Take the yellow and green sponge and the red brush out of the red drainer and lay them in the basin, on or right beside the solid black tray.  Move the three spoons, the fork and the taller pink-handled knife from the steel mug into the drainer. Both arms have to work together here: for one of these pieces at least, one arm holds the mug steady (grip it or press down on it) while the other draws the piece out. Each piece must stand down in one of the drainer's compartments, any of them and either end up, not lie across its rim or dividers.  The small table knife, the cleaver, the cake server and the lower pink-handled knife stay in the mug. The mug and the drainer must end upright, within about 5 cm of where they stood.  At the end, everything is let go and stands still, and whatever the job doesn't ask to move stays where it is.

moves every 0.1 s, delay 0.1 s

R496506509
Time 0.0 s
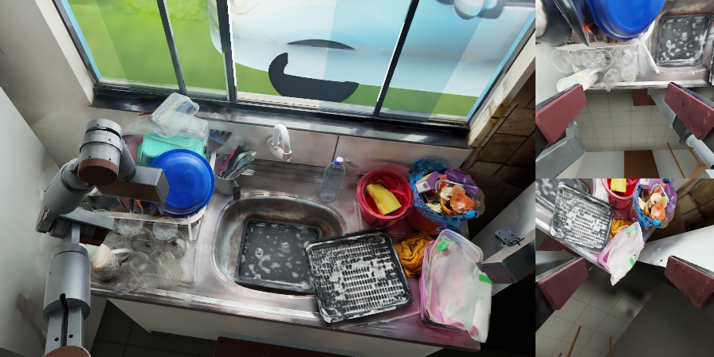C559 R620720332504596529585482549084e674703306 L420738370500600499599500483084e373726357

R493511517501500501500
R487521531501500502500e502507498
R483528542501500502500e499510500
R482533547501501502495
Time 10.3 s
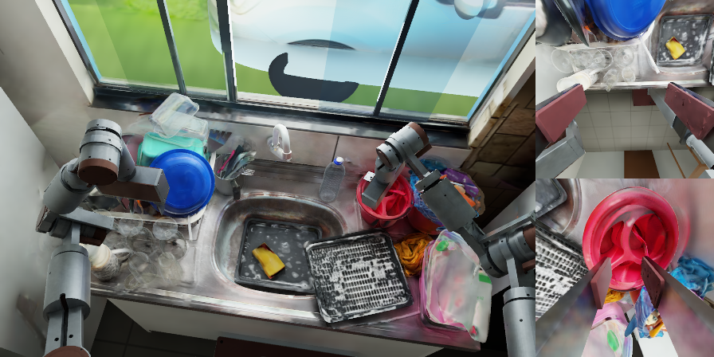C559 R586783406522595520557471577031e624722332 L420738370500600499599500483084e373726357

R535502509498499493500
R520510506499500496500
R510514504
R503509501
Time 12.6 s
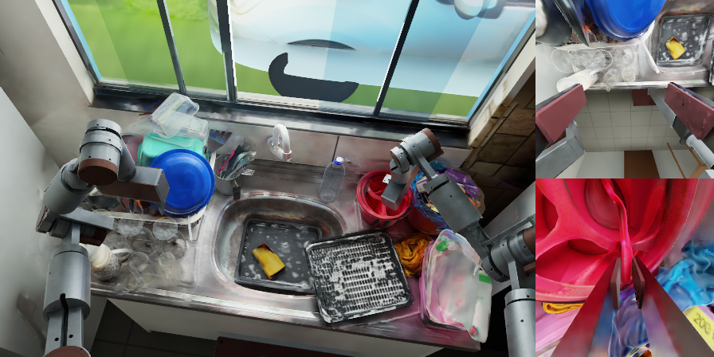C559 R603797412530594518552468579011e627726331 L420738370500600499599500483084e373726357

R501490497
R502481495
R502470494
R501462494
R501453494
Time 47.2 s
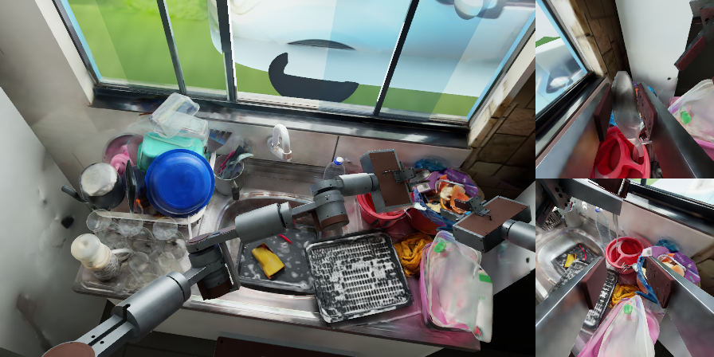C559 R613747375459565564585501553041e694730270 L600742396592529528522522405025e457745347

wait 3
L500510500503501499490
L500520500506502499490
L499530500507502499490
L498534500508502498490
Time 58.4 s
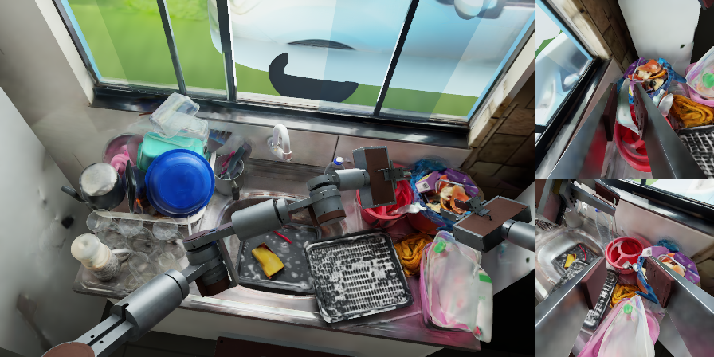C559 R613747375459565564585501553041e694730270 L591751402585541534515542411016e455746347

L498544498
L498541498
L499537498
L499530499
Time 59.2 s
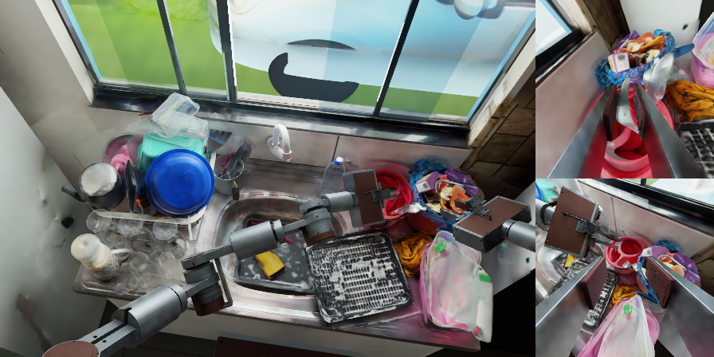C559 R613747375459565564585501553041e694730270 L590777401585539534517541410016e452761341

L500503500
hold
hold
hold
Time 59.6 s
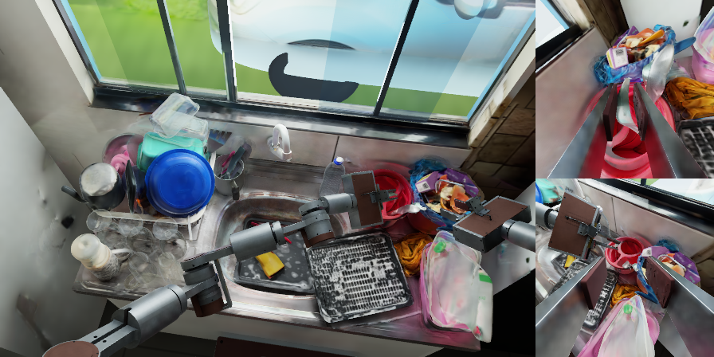C559 R613747375459565564585501553041e694730270 L590779402585540534517541410016e452762341

hold
L500500500500500500516
L500500500501500500516
L500500500501500500508
hold
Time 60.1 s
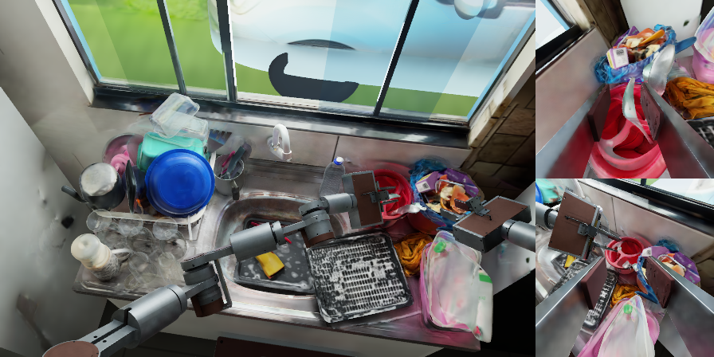C559 R613747375459565564585501553041e694730270 L590778402585539535517541411031e452762341

hold
hold
L492493496
L483486493
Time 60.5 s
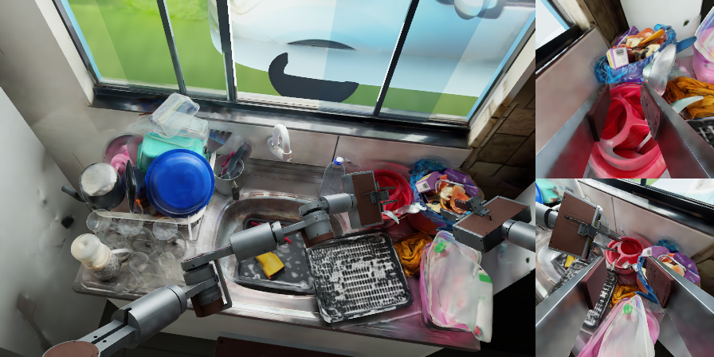C559 R613747375459565564585501553041e694730270 L589777401585539535517542411031e450762341

L467486494499497501500
L455489496498494502500
L443500503497490504500
L435509508496486505500
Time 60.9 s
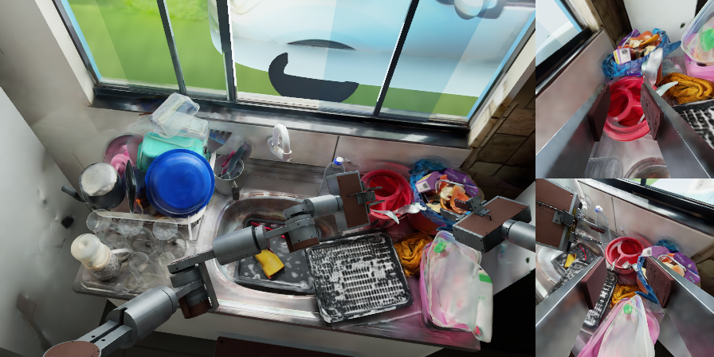C559 R613747375459565564585501553041e694730270 L575772398582542539521541411031e441769340

L432512510496484505500e472527486
L432512511496485506500e474523487
L434511513495485506500
L434509515494485506500
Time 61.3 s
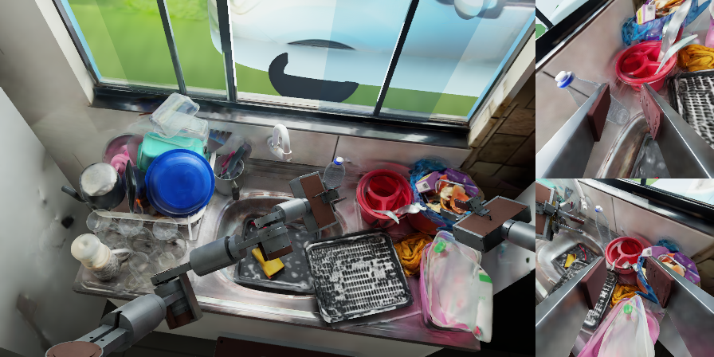C559 R613747375459565564585501553041e694730270 L547777403569551552537537415031e429778336

L434506519494486507500
L435504522494486508500
L437501525493486508495
L438499528492487509495
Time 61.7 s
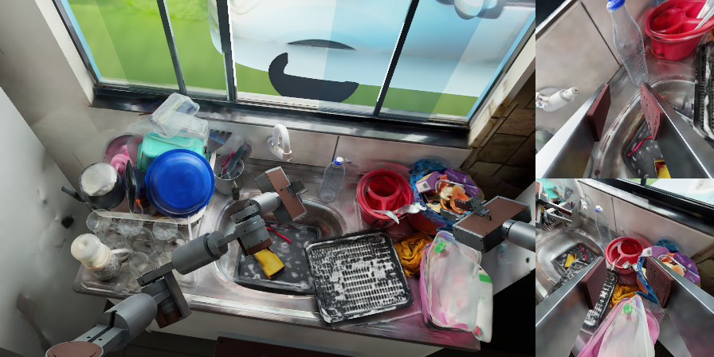C559 R613747375459565564585501553041e694730270 L519780411550563559551534421030e420778338

L439497531491487510500
L439496533491487510500
L441495534490487510500e485466526
L442496536490487510500e486462527
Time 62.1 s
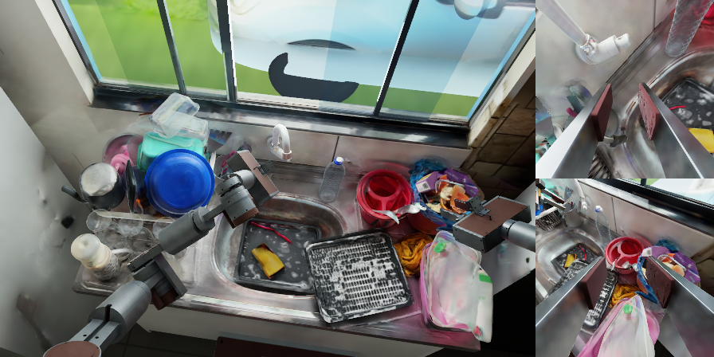C559 R613747375459565564585501553041e694730270 L493780423529577557561531427027e415769346

L446497536490487510500
L450499534489486510500
L465506528492489508500
L479513523494493506500
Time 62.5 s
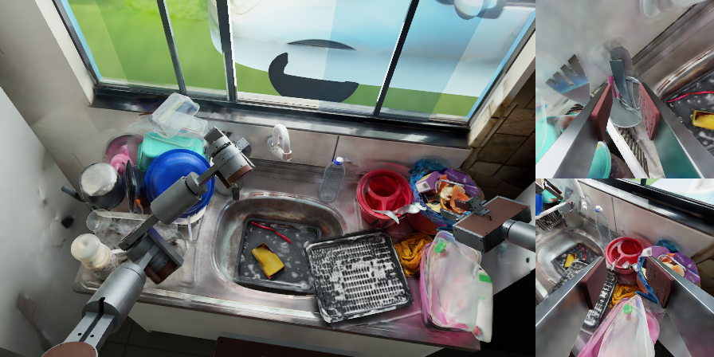C559 R613747375459565564585501553041e694730270 L471780438506588548570530435027e413755355

L490517515497496503500
L498514510
L500508504
L500502501
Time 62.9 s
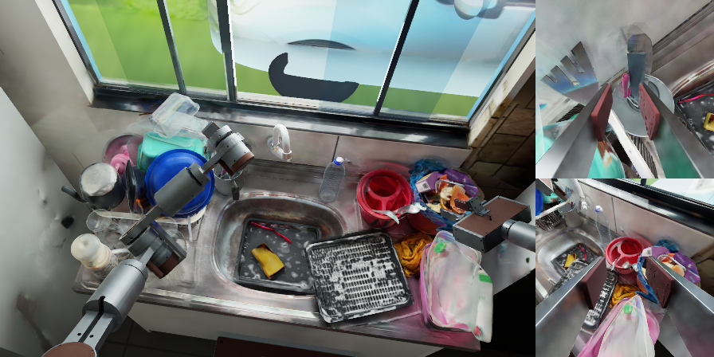C559 R613747375459565564585501553041e694730270 L467786443500590544572530438027e415751357

hold
hold
L500507504500498499489
L500514508500496498489
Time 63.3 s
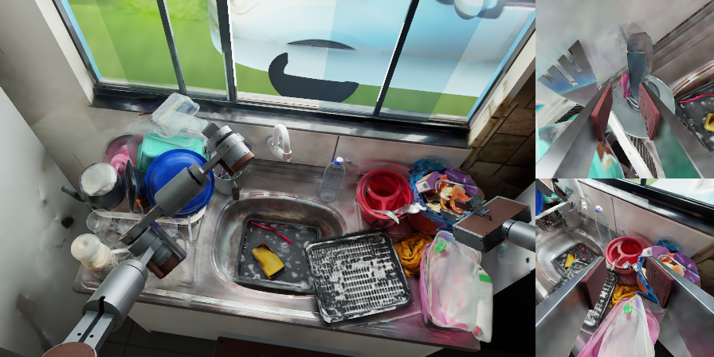C559 R613747375459565564585501553041e694730270 L467786444500590545572530438024e415751357

L500514507500497499492
L500512506500498499500
L500511505
L500510505
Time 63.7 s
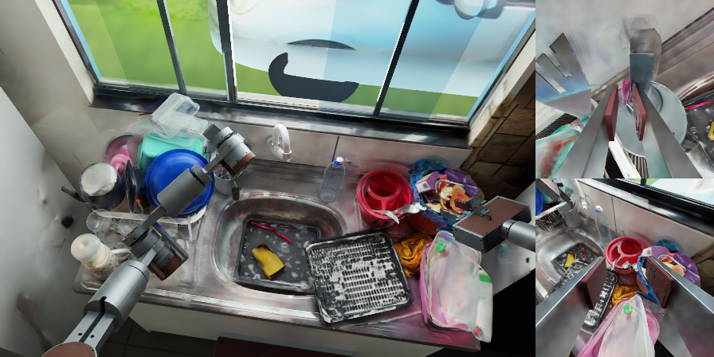C559 R613747375459565564585501553041e694730270 L467792447500590545575529441014e416752356

L500509505
L500509504
L500505502500500500487
L500502501500500500487
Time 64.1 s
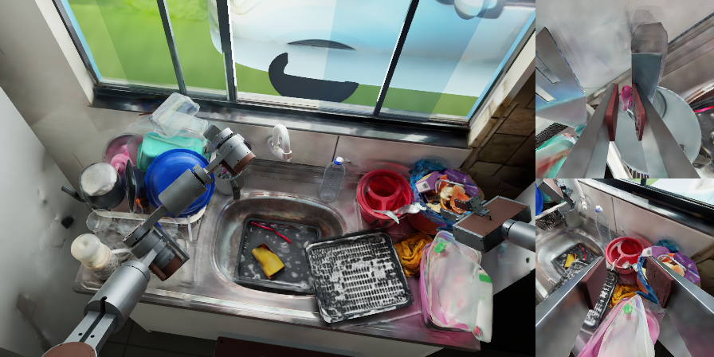C559 R613747375459565564585501553041e694730270 L467795449500589545576529441011e416752356

L500501500500500500491
L500501500500500500491
L500501500499500500491
hold
hold
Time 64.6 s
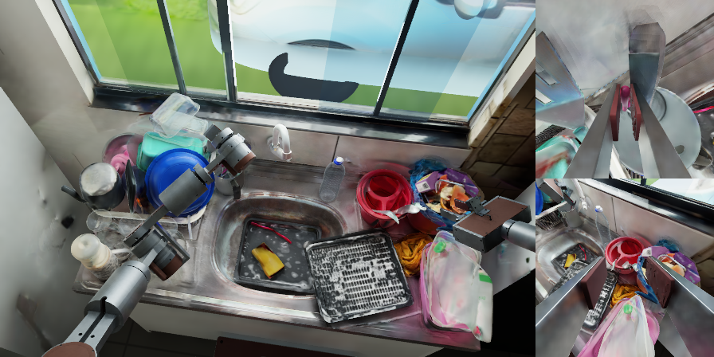C559 R613747375459565564585501553041e694730270 L467795449501589545576529441009e417752356

hold
hold
L501491502
L502481504
L503471505
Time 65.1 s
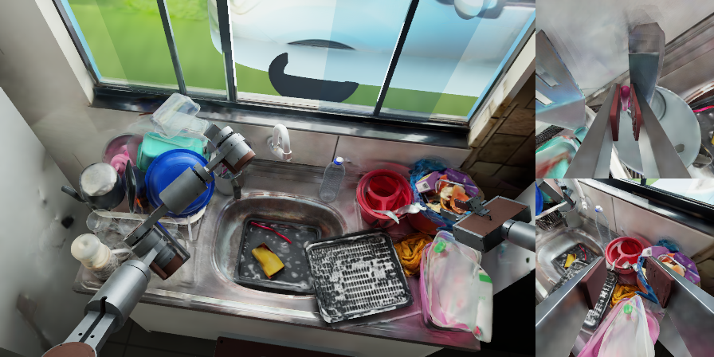C559 R613747375459565564585501553041e694730270 L468794449501590544576528441009e417750357

L504463506
L503453504
L502445502
L505444495502502499491
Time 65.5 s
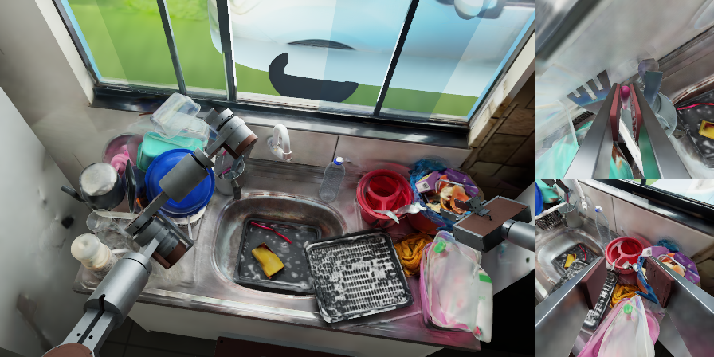C559 R613747375459565564585501553041e694730270 L469777451500590544576528441009e420741360

L508446487502503499491
L518465468503507497491
L527481452505511494491
L530494446506512493491
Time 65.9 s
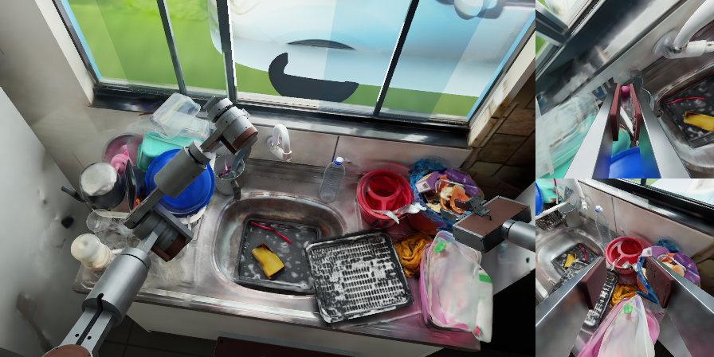C559 R613747375459565564585501553041e694730270 L475757441508587548571528436009e420738361

L531497446507512494491
L535499448507513494491
L538500450507513493491
L544501455507513493491
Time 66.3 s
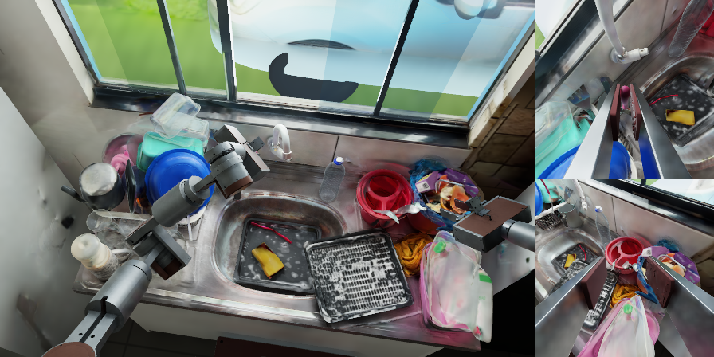C559 R613747375459565564585501553041e694730270 L489755419526581553561529427009e419752356

L549501459507513494491
L554499467507513494491e511509494
L557496473507512495491e513503497
L560495480507512496491
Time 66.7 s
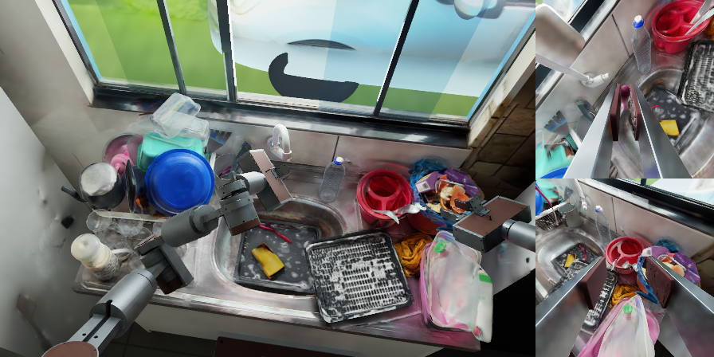C559 R613747375459565564585501553041e694730270 L510755403543572555549532419009e424759352

L563493484507512495491
L563493489507512495491
L563494493506512496491
L563495496506512495491
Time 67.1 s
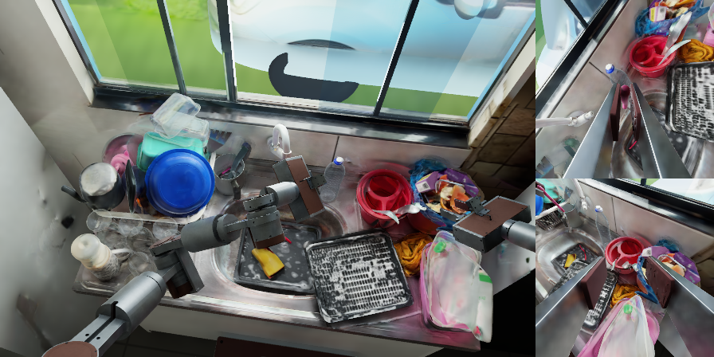C559 R613747375459565564585501553041e694730270 L537753398557563553537538415009e433759350

L564494498506512494491
L560497500506511494491
L556498501506510493491
L547501501505509492491e511498497
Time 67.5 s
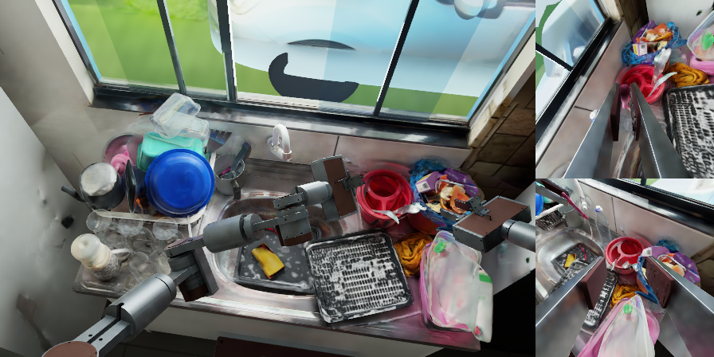C559 R613747375459565564585501553041e694730270 L562751398570553548526543414009e442757348

L539502501504509491491e506500497
L526502502503507494491
L517502501502504496491
L509501500501502498491
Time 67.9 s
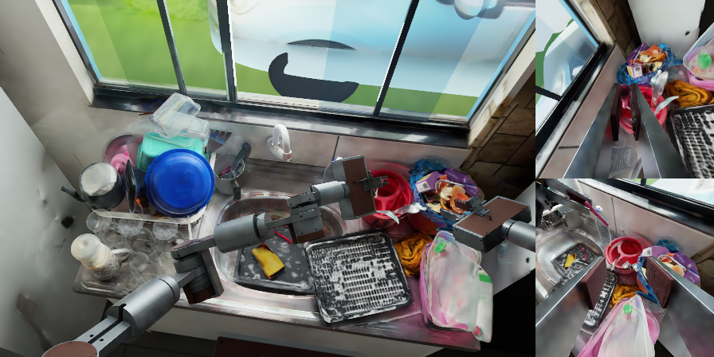C559 R613747375459565564585501553041e694730270 L577752398580543542521546414009e446756347

L502500500
hold
hold
hold
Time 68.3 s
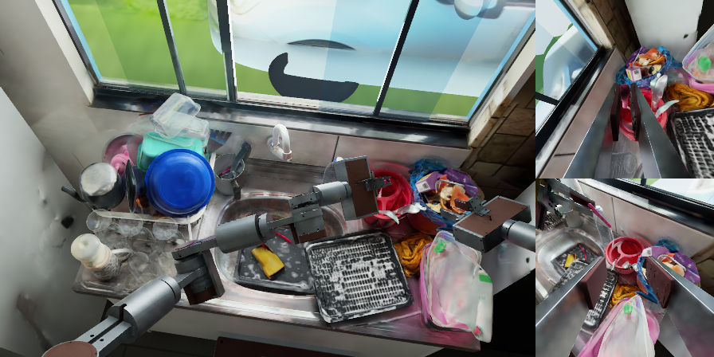C559 R613747375459565564585501553041e694730270 L578752398581542541520546413009e446756347

L506505507502501500491
L510509514504502499492
L515515520507503499491
L519520525509503500492
L513529515505502500492
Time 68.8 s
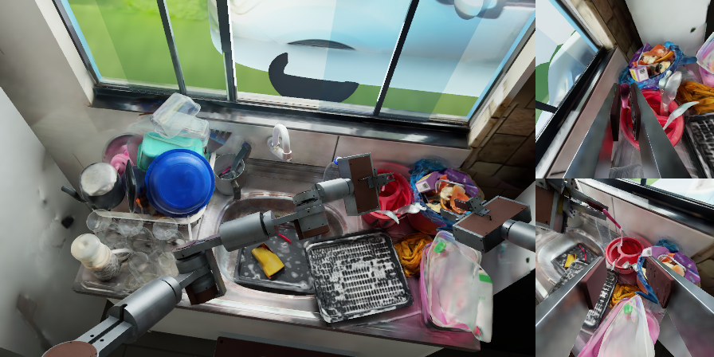C559 R613747375459565564585501553041e694730270 L583757405583538542518553417009e448756346

L506535504
L502541499
L500542496
L500538497e502522484
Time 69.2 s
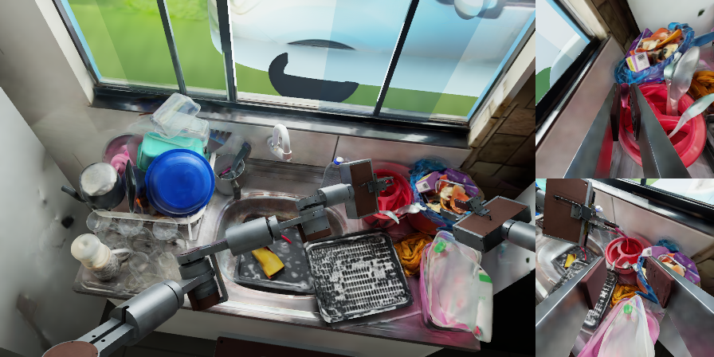C559 R613747375459565564585501553041e694730270 L586771408583537542517555418009e449760343

L500533499e503517485
L501525501
L501519504
L502515505
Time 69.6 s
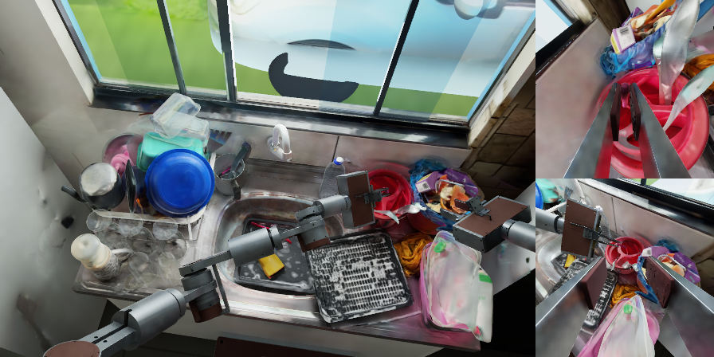C559 R613747375459565564585501553041e694730270 L586785407583537541516555418009e450766338

L502512506
L501506503
hold
hold
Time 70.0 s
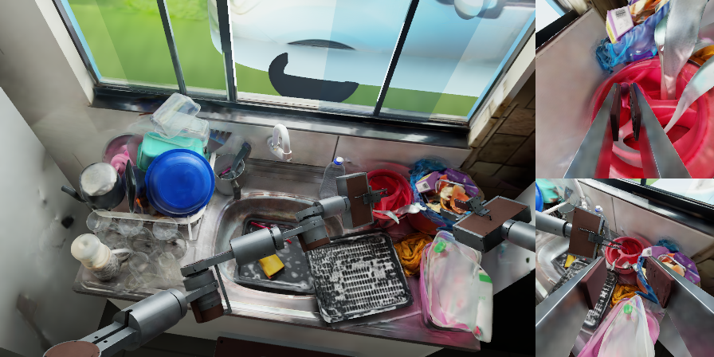C559 R613747375459565564585501553041e694730270 L586789409583537541516555418009e451765338

hold
hold
L500500500500500500516
L500500500500500500516
L500500500500500500508
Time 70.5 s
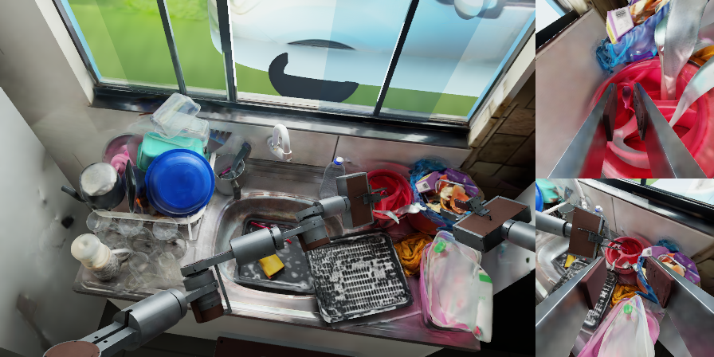C559 R613747375459565564585501553041e694730270 L586789409583537541516555418020e451765338

hold
hold
hold
L493495497
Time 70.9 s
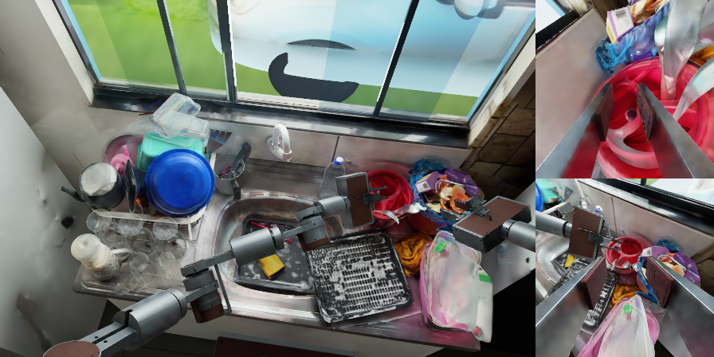C559 R613747375459565564585501553041e694730270 L586789409583537541516555418024e451766338

L486489493
L476481489
L470475486
L467470485500500500512
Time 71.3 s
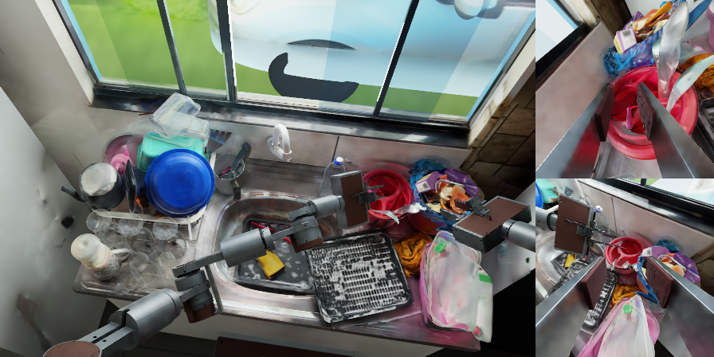C559 R613747375459565564585501553041e694730270 L580780405584536541517555418024e444769339

L467467485500500500512e475511501
L472471487500500500510e482509499
L476476489500499500506
L483483492500499500505
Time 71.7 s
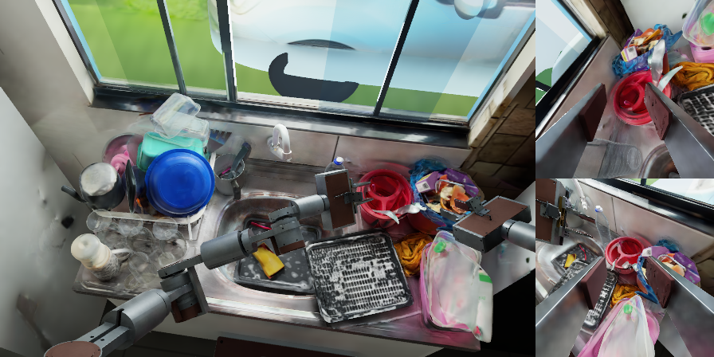C559 R613747375459565564585501553041e694730270 L568768399584536541516555418040e435773340

L489488495
L495495498
L498499500
hold
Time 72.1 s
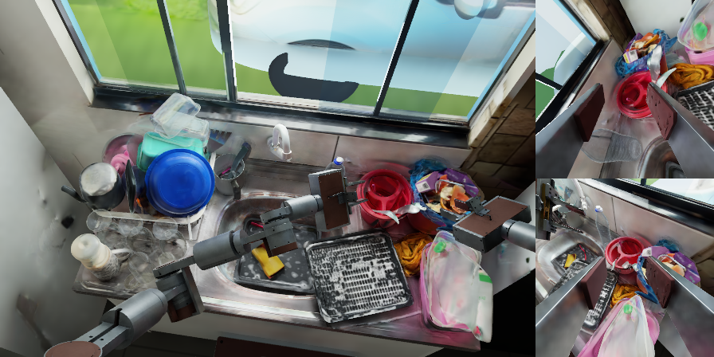C559 R613747375459565564585501553041e694730270 L564764397583536542517556419044e432774340

hold
hold
hold
hold
